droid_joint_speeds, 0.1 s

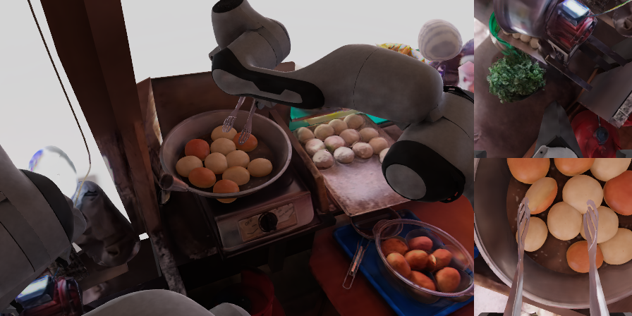R joints 45 36 -16 -63 -7 99 -44, 628 69 377, 16 -22 -96, 84 54 1, 56. L joints 32 -59 15 -153 13 95 35, 154 512 408, 0 -1 -100, 75 -66 0, 78. Camera -242 279 983, 72 -15 -67, -20 -98 0

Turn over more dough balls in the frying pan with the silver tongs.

[0.14, -0.20, 0.01, -0.51, -0.32, 0.51, -0.39, 0.30, 0.00, 0.00, 0.00, 0.00, 0.00, 0.00, 0.00, 0.00]
